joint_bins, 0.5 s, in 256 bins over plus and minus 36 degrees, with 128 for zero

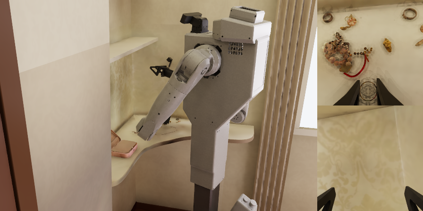R joints 11 -13 5 130 -25 -12 -4, 537 -172 420, 94 21 26, 27 -94 -20, 90. L joints 29 20 -71 -89 23 36 8, 463 -196 18, 30 -65 -70, -94 -34 -8, 21. Camera -704 1462 891, 56 -76 -34, -81 -59 0

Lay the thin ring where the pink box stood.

128 128 128 128 128 128 128 253 157 125 134 171 132 107 163 45
